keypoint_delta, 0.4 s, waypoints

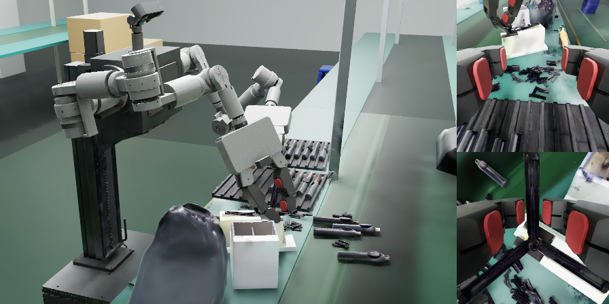R 156 723 1436, 40 88 -24, -81 23 -54, 37. L 95 683 1775, -23 41 -88, -96 8 28, 106. Camera 852, 0 34 94, 100 0 0

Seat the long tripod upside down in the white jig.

R493484505556484536445515462 L500500500
